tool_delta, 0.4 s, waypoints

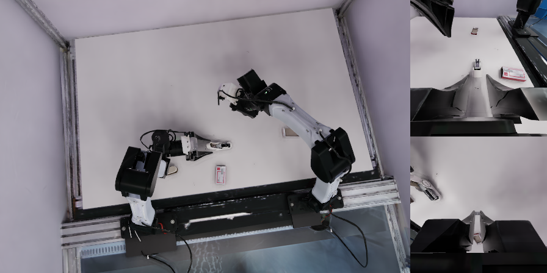R 150 1084 322, -34 93 13, 32 -2 95, 11. L 14 1116 194, 99 9 13, 14 -2 -99, 37. Camera 1163, 0 98 20, 100 0 0

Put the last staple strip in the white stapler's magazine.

R519435499502561462493 L500500500500500500501
